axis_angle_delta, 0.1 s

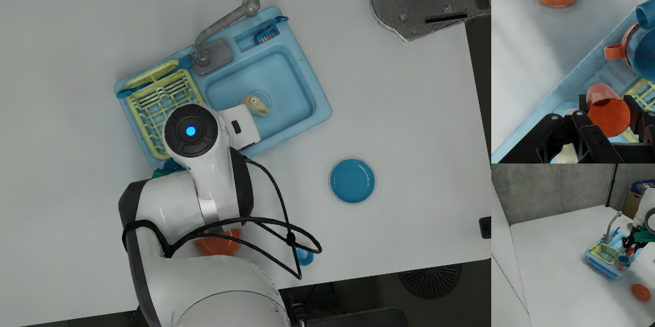R 557 13 177, 0 -1 -100, 51 86 -1, 42. Camera 459 -38 1154, 7 -1 -100, -17 -99 0

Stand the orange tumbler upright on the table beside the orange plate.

position: 0.0 0.0 0.0; rotation: 0.91 0.06 -0.41 0.6; gripper: 0.2
